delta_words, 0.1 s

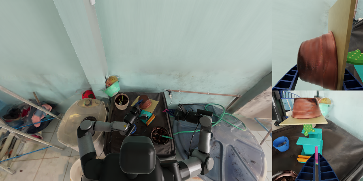R 286 815 488, -77 38 51, 55 0 83, 5. L 66 791 552, 55 -1 83, 21 97 -13, 68. Camera 1063, 1 75 66, 100 -1 0

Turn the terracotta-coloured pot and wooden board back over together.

R right 0 close 5 L down 1 tipnear 11 cw 1 tipright 18 close 41
